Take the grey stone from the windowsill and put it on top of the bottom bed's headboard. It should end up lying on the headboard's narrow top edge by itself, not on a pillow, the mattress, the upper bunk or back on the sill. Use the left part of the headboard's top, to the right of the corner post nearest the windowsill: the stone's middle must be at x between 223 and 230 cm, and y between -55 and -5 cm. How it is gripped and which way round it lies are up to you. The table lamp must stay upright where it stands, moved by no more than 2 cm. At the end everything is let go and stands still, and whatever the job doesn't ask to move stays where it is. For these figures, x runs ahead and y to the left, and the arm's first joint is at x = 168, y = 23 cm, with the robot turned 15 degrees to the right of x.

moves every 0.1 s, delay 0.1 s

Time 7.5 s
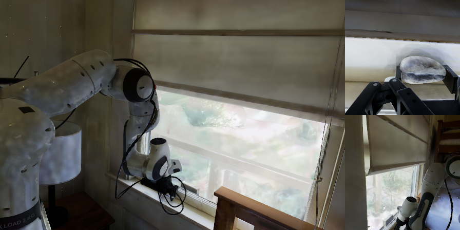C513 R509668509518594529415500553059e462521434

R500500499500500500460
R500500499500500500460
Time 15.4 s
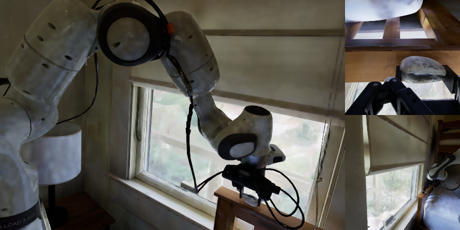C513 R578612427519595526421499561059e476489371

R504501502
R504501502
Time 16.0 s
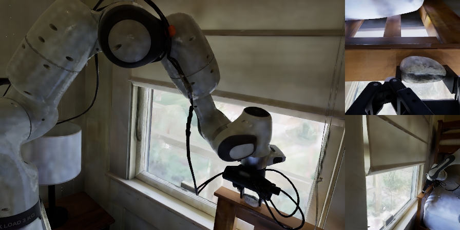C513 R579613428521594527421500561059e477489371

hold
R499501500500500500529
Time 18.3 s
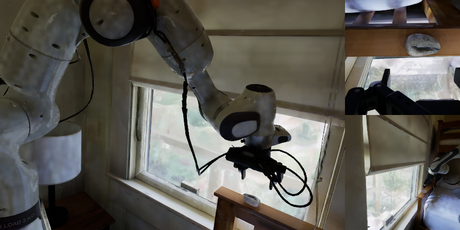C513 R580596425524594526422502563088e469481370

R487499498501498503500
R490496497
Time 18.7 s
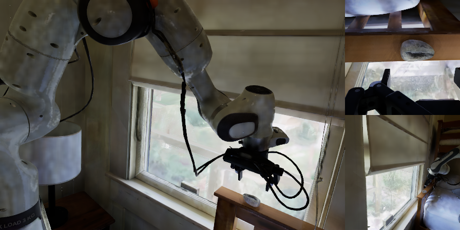C513 R577597425521594527422500562088e468480370

R498497500
hold
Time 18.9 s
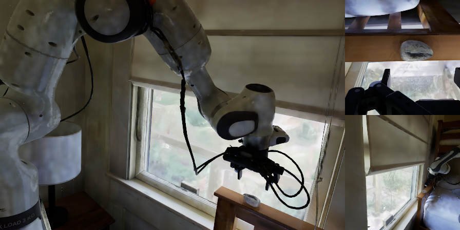C513 R576596425521594527421500561088e467480369

hold
R501501501
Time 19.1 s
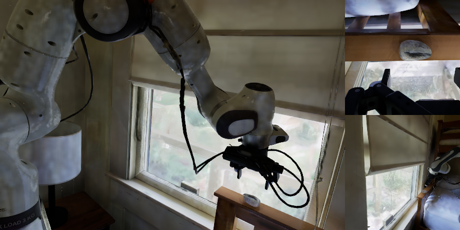C513 R576595425521594527421500561088e467479369

R502501500
R502501500
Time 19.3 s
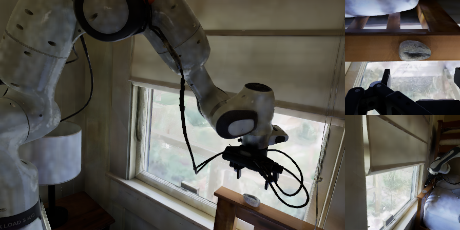C513 R576596425521594527421500561088e467479369

R502501500
R502501500
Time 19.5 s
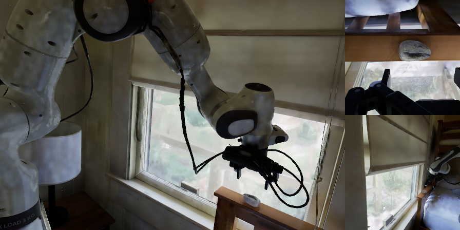C513 R576596425521594527421500561088e467479369

R502501500
R502501500
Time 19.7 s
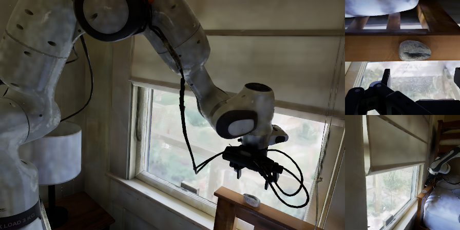C513 R576596425521594527421500561088e467479369

R502501500
R502501500
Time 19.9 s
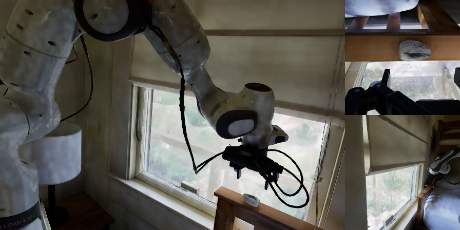C513 R576596425521594527421500561088e467479369

R502501500
R502501500
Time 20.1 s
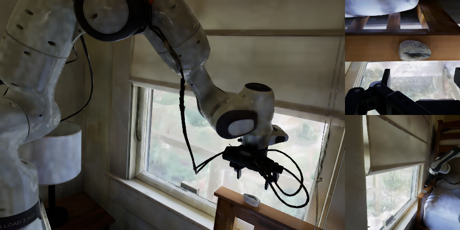C513 R576596425521594527421500561088e467479369

R502501500
R502501501
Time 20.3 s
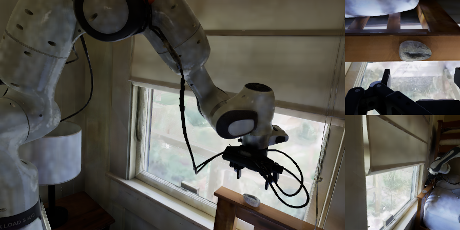C513 R576596425521594527421500561088e467479369

R502501501
R502501502
R502500502
R502500501
R502500501
done
